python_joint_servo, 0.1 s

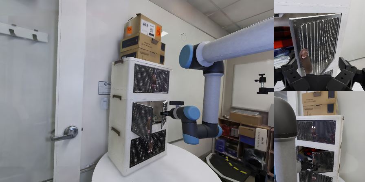R joints -195 -1 91 -255 -93 1, 694 -69 431, 91 -31 -26, -33 -95 0, 85. Camera 92 558 623, 86 -50 -3, -50 -86 5
arm.servo_j([-3.411, -0.015, 1.594, -4.452, -1.630, 0.017])
arm.gripper.move(0.085)

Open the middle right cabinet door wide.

arm.servo_j([-3.444, -0.012, 1.626, -4.489, -1.600, 0.008])
